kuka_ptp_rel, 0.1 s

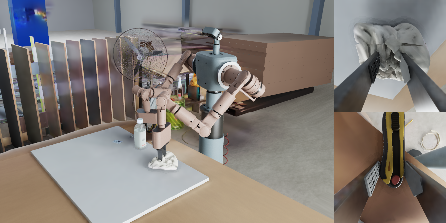R joints -45 109 67 -55 -8 123 147, 396 -164 23, -21 -32 -93, -85 53 1, 43. L joints -127 -95 113 -91 -13 127 16, 484 330 75, 0 0 -100, -72 -69 0, 33. Camera 948 1677 863, -32 -88 -34, -94 34 0

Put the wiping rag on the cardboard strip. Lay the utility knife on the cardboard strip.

R: PTP_REL {A1 0.66, A2 -0.07, A3 -0.01, A4 -0.79, A5 0.17, A6 1.36, A7 -0.09}
R: GRIP(25.4)
L: PTP_REL {A1 -1.03, A2 -0.05, A3 -0.35, A4 -0.73, A5 -0.43, A6 1.84, A7 -0.25}
L: GRIP(17.9)
